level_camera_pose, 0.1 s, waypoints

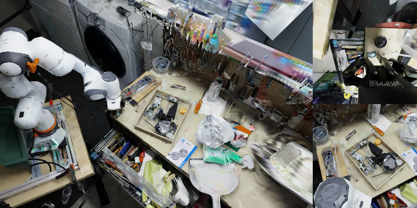R -234 1213 770, 0 100 0, 62 0 78, 39. Camera 1227, 0 82 57, 100 0 0
R441803442500600500562500578039

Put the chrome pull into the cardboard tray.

R442793443500600501562499579039
